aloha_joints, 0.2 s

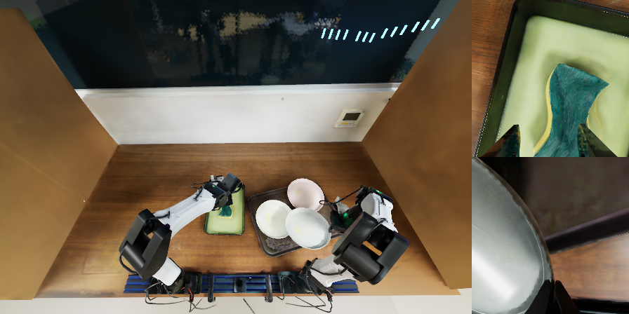R joints -43 92 61 -73 -7 -29, 173 -378 100, -8 25 -96, -24 -94 -22, 3. L joints -37 92 62 -42 -20 -45, 311 90 110, 43 11 -90, 21 -98 -2, 39. Camera -62 3 879, 63 1 -78, 0 -100 -2
[-0.642, 1.614, 1.081, -0.725, -0.357, -0.782, 0.42, -0.754, 1.598, 1.067, -1.280, -0.120, -0.499, 0.03]

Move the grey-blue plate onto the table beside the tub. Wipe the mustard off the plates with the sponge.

[-0.669, 1.635, 1.017, -0.674, -0.360, -0.793, 0.86, -0.754, 1.592, 1.066, -1.289, -0.121, -0.490, 0.00]
